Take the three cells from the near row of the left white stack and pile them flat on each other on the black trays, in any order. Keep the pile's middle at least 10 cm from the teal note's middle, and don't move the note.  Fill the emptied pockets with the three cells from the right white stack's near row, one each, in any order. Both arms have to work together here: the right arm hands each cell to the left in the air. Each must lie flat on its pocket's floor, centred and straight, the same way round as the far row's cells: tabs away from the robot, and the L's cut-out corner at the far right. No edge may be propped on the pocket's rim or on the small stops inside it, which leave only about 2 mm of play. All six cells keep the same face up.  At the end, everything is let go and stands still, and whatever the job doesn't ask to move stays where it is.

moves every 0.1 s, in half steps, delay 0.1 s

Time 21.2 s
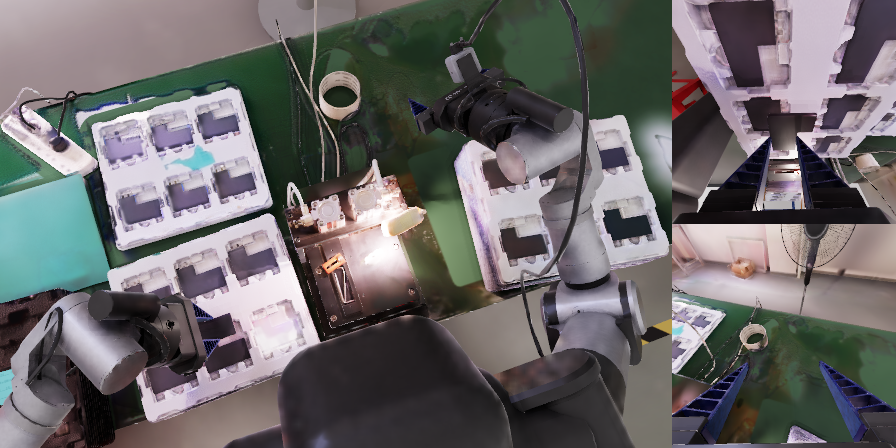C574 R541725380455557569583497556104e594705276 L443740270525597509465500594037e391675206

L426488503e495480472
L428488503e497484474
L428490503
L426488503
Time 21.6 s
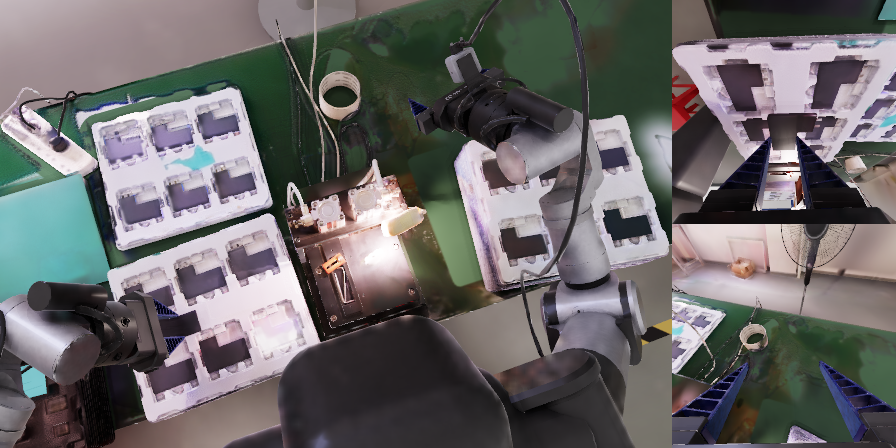C574 R541725380455557569583497556104e594705276 L430737270525596509465500594037e390671201

L428488501
L428488501
L426488503
L426488503
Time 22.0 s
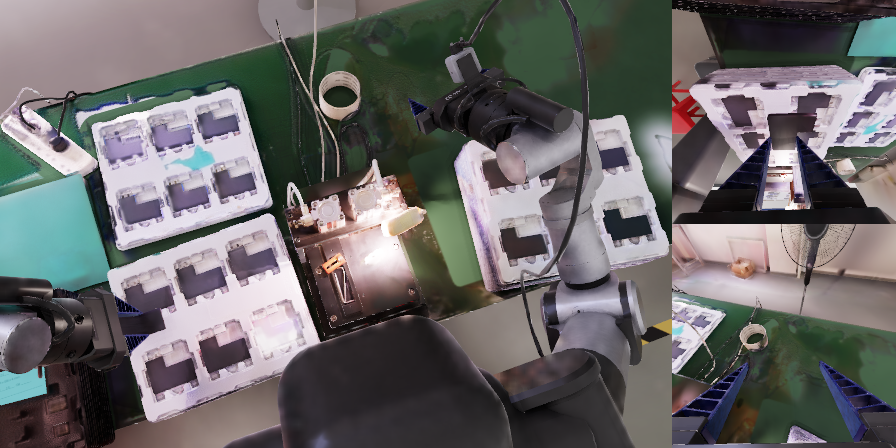C574 R541725380455557569583497556104e594705276 L416735271525596509465500594037e390667199

L428490503
L426492503
L428492503
L428494505500500500490
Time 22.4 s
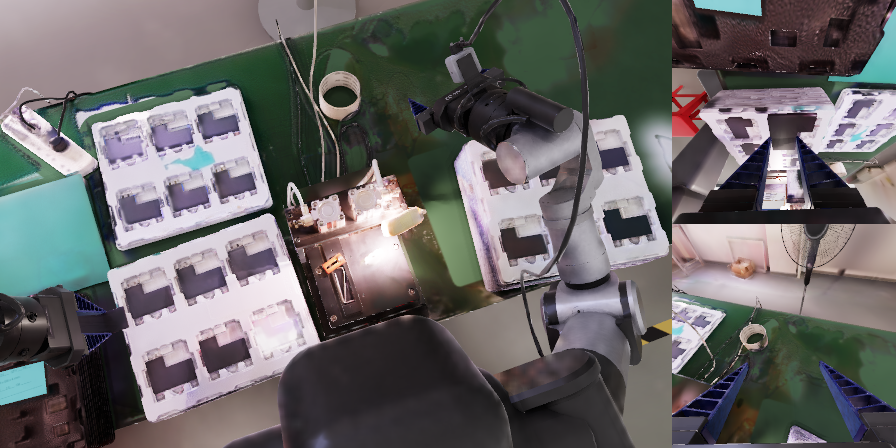C574 R541725380455557569583497556104e594705276 L401734271524597509465500593037e389665200

L428496505
L430496505500500500490
L434498503
L444498503500502500490
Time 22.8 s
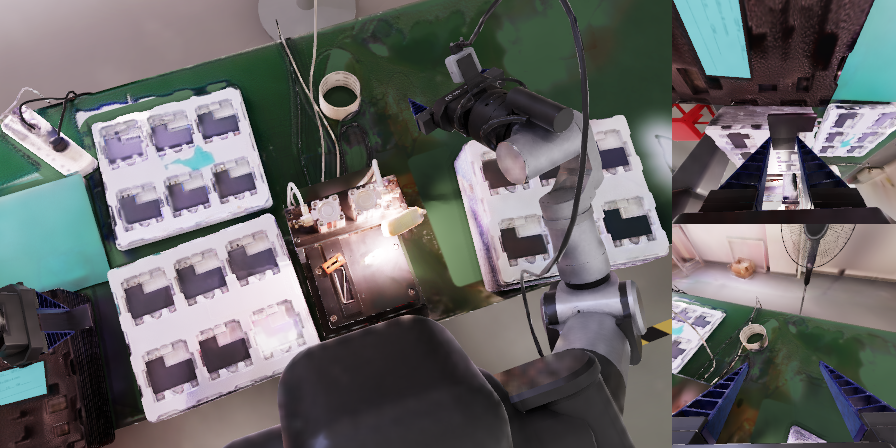C574 R541725380455557569583497556104e594705276 L386733272524597509466500594037e389666205

L454498502
L464498504
L470500503
L482500503e499484512
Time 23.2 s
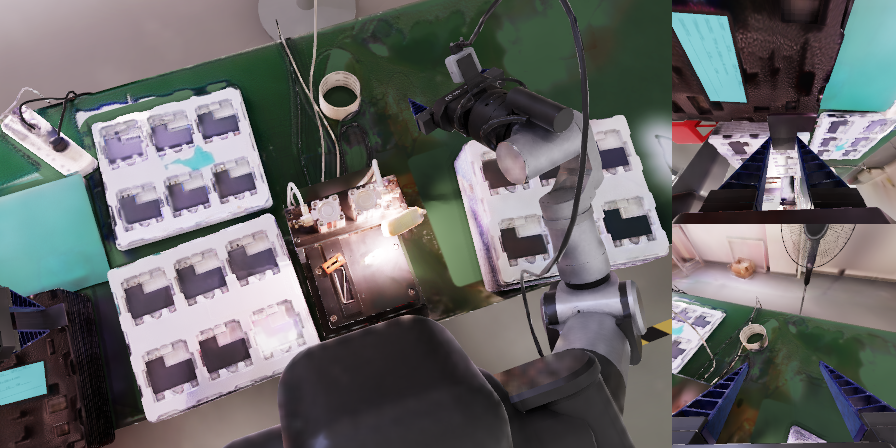C574 R541725380455557569583497556104e594705276 L377732272524597508467500594037e389666210

L486498503e498480510
L482498499
L484500501
L486500501500502500490
